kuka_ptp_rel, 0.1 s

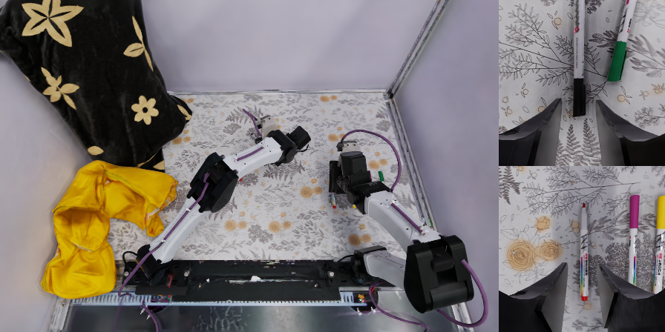R joints 12 66 31 -14 8 9, 282 -261 83, 68 1 -73, 1 -100 0, 28. L joints -48 148 127 -56 -42 -71, 423 -38 33, 64 31 -70, 45 -90 1, 32. Camera -170 11 972, 50 2 -87, 0 -100 -2

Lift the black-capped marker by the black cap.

R: GRIP(28.2)
L: PTP_REL {A1 0.05, A2 0.02, A3 -0.04, A4 0.03, A5 0.01, A6 0.06}
L: GRIP(32.7)
